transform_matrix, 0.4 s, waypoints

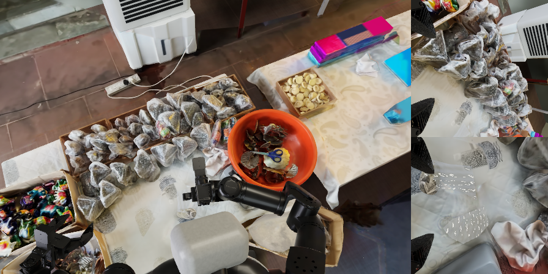R 354 6 126, 18 3 -98, 8 -100 -1, 92. L 267 448 247, 75 -29 -60, -36 -93 0, 92. Camera 40 10 1389, 42 -3 -91, -5 -100 1
right matrix: 0.981 0.080 0.178 0.354 0.076 -0.997 0.028 0.006 0.179 -0.014 -0.984 0.126; gripper: 0.092
left matrix: 0.558 -0.365 0.745 0.267 -0.215 -0.931 -0.295 0.448 0.801 0.005 -0.598 0.247; gripper: 0.092

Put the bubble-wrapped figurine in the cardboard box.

right matrix: 0.982 0.089 0.169 0.319 0.087 -0.996 0.016 0.073 0.169 -0.001 -0.986 0.072
